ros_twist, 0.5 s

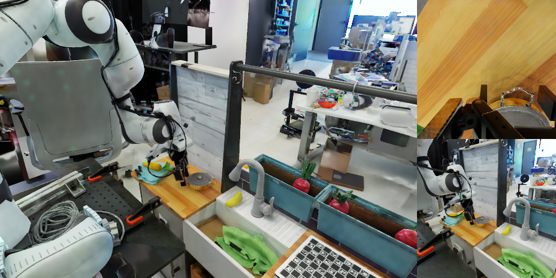R 595 77 25, 12 -15 -98, 74 67 -1, 58. Camera 83 -651 663, 59 67 -45, 75 -66 0

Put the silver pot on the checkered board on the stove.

twist: {linear: {x: 0.000, y: 0.001, z: 0.001}, angular: {x: 0.00, y: 0.00, z: 0.00}}
gripper: {position: 0.058}
